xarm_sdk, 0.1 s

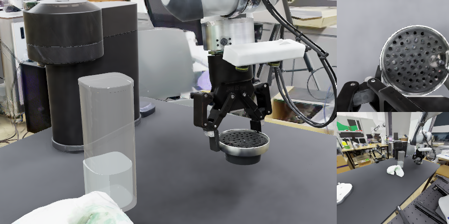R 423 -280 78, -20 8 -98, 42 91 -1, 80. Camera 111 330 381, 57 -75 -34, -80 -60 0
arm.set_servo_cartesian([423.4, -279.9, 77.8, -179.4, -12.2, 154.9])
arm.set_gripper_position(812)

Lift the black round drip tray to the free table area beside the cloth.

arm.set_servo_cartesian([412.9, -243.9, 59.3, -179.7, -10.5, 154.5])
arm.set_gripper_position(412)
